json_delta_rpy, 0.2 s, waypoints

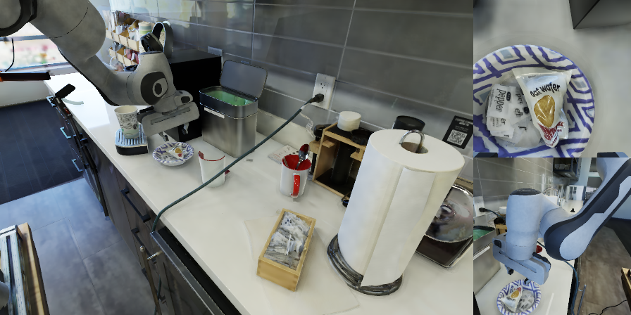R 616 189 111, 15 -3 -99, 97 -17 16, 59. Camera 226 -581 542, 57 63 -53, 75 -66 2

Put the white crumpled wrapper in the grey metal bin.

{"arm": {"position": {"x": 0.3, "y": -0.3, "z": 0.1}, "rotation": {"roll": -0.1, "pitch": -0.2, "yaw": 0.1}, "grip": 0.78}}
